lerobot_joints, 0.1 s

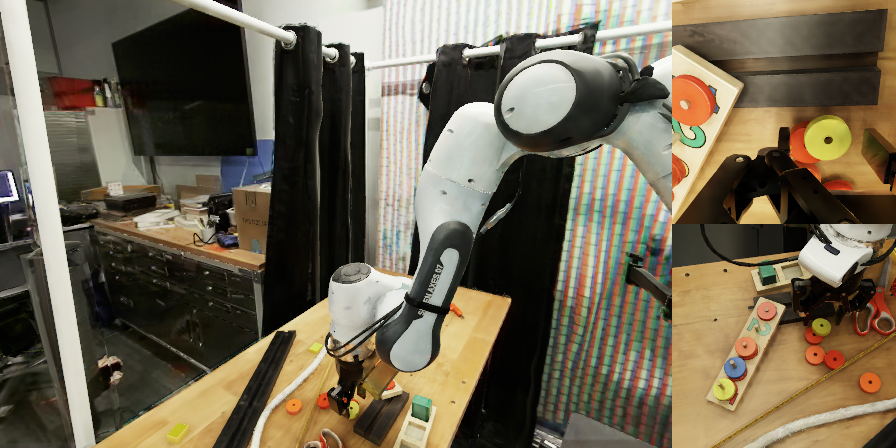R joints -8 36 10 -124 -46 162 37, 556 42 34, 11 -13 -98, -10 98 -14, 53. Camera 138 476 597, 70 -67 -24, -69 -72 -3
{"j1.pos": -7.6, "j2.pos": 35.8, "j3.pos": 10.0, "j4.pos": -124.4, "j5.pos": -45.7, "j6.pos": 161.9, "j7.pos": 37.0, "grip.pos": 65}

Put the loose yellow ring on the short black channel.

{"j1.pos": -7.5, "j2.pos": 37.2, "j3.pos": 9.4, "j4.pos": -123.7, "j5.pos": -46.0, "j6.pos": 163.8, "j7.pos": 37.1, "grip.pos": 65}
